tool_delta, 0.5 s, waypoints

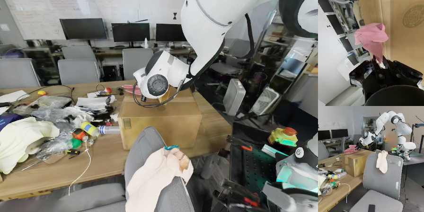R -72 370 666, -23 51 83, -21 80 -56, 25. Camera 764, 2 59 81, 100 -3 0

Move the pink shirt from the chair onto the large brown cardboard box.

R499510512500498498475
